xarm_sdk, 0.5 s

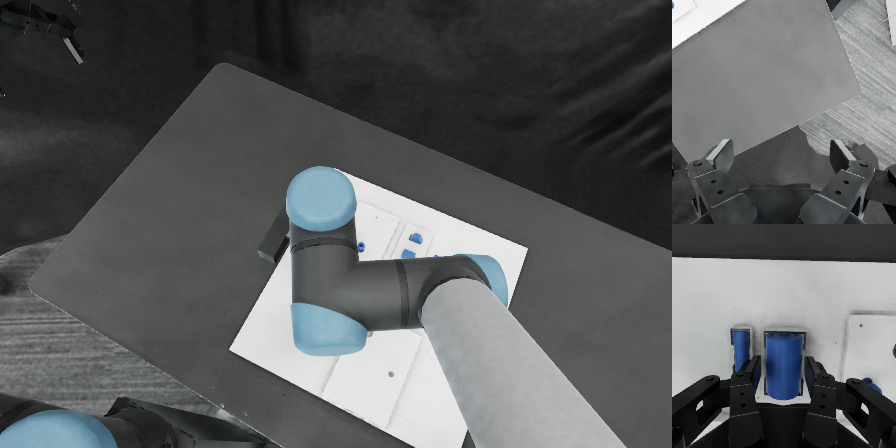R 365 111 40, 0 0 -100, 100 0 0, 41. L 351 469 363, -1 0 -100, -87 50 1, 85. Camera 154 -10 766, 39 19 -90, 44 -90 0
right.set_servo_cartesian([364.7, 110.5, 40.4, 180.0, 0.2, 90.1])
right.set_gripper_position(408)
left.set_servo_cartesian([350.7, 469.4, 362.9, 179.6, -0.1, -119.8])
left.set_gripper_position(847)

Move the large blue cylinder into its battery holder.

right.set_servo_cartesian([366.1, 104.8, 76.3, 179.9, 0.1, 90.1])
left.set_servo_cartesian([350.7, 469.6, 362.8, 179.6, -0.1, -119.8])
left.set_gripper_position(845)
